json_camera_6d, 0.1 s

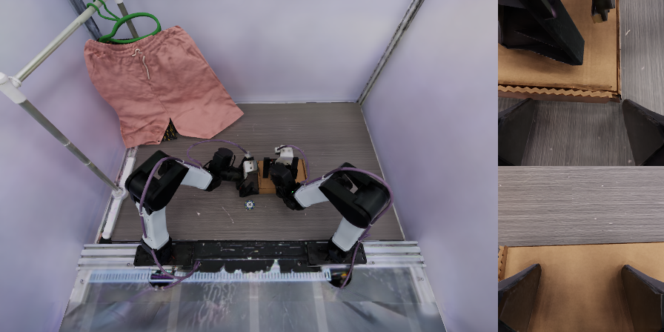R 122 -4 929, 0 -64 77, 100 -1 -1, 78. L 29 65 918, 91 13 40, 9 86 -50, 88. Camera 855, -1 -49 -87
{"right": {"position": [0.122, -0.004, 0.929], "rotation": [-0.013, -0.769, -0.639, 1.000, -0.007, -0.011], "gripper": 0.078}, "left": {"position": [0.029, 0.065, 0.918], "rotation": [0.406, -0.491, -0.771, 0.094, 0.861, -0.499], "gripper": 0.088}}

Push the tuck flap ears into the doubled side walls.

{"right": {"position": [0.128, 0.010, 0.938], "rotation": [-0.057, -0.805, -0.590, 0.998, -0.038, -0.044], "gripper": 0.078}, "left": {"position": [0.027, 0.065, 0.919], "rotation": [0.409, -0.494, -0.767, 0.100, 0.860, -0.500], "gripper": 0.088}}
